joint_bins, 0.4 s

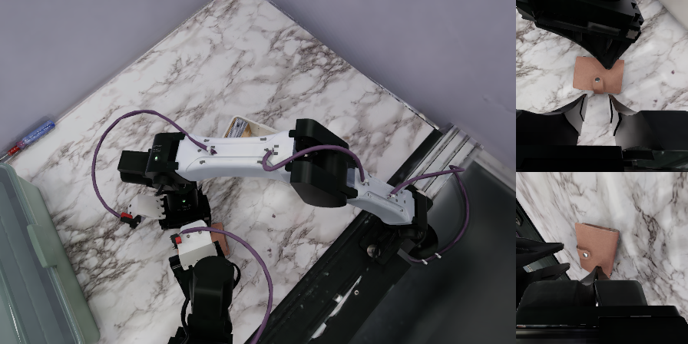R joints 36 139 120 -72 -32 -24, 303 17 41, -34 43 -83, 78 -37 -51, 0. L joints -53 82 43 -8 -20 -20, 247 59 66, 65 -30 -70, -43 -90 -1, 37. Camera 149 3 752, 21 -22 -95, -72 -69 0

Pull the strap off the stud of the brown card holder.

128 128 121 135 128 128 0 128 128 128 128 128 128 105
